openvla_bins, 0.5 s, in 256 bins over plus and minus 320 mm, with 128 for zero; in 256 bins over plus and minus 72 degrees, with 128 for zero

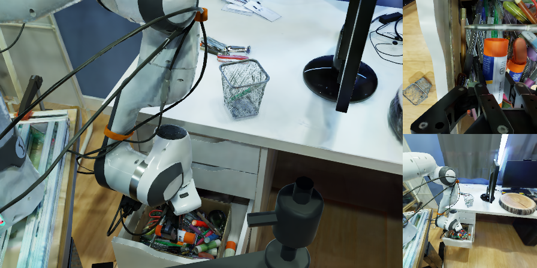R -66 261 1171, -1 78 62, 30 -59 75, 28. Camera 708, 0 -73 -68

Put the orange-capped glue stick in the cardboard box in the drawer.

128 129 129 128 128 128 119
